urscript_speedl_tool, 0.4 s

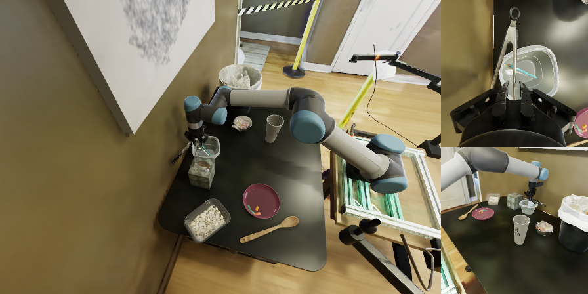R -132 860 703, 0 100 0, 99 0 -17, 24. Camera 985, -1 79 62, 100 1 0

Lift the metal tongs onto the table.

speedl(in_tool([0.001, -0.001, 0.000, 0.00, 0.00, 0.01]), a=5)
rq_move(190)
